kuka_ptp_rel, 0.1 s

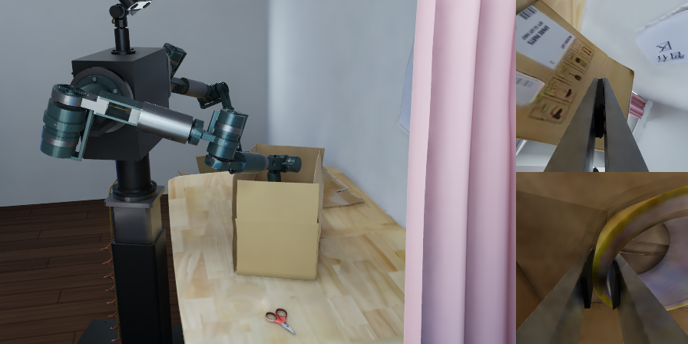R joints -20 104 -10 -47 73 71 -114, 456 -11 35, 11 0 -99, 0 100 0, 13. L joints 33 32 35 -89 111 70 61, 423 301 157, 69 -70 17, 32 50 80, 0. Camera 534 -1433 807, -10 93 -34, 99 11 0

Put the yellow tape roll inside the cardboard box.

R: PTP_REL {A1 0.03, A2 0.00, A3 -0.07, A4 0.00, A5 0.07, A6 0.00, A7 0.01}
R: GRIP(5.7)
